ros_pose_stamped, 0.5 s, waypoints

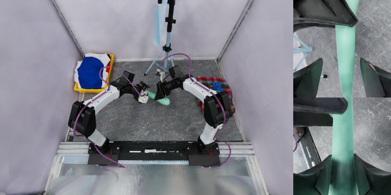R 298 -29 146, -1 82 -58, 69 -41 -60, 39. L 321 32 165, 7 -81 -58, -70 38 -61, 68. Camera -168 1 957, 49 4 -87, 1 -100 -4
right_pose: {position: {x: 0.2985, y: -0.0293, z: 0.1459}, orientation: {x: -0.823, y: -0.333, z: -0.165, w: 0.430}}
right_gripper: {position: 0.0387}
left_pose: {position: {x: 0.3207, y: 0.0323, z: 0.1647}, orientation: {x: 0.349, y: -0.817, z: 0.435, w: 0.142}}
left_gripper: {position: 0.0677}

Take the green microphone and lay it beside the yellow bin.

right_pose: {position: {x: 0.2982, y: -0.0291, z: 0.1461}, orientation: {x: -0.823, y: -0.333, z: -0.165, w: 0.430}}
right_gripper: {position: 0.0000}
left_pose: {position: {x: 0.3232, y: 0.0228, z: 0.1452}, orientation: {x: 0.367, y: -0.816, z: 0.428, w: 0.132}}
left_gripper: {position: 0.0676}
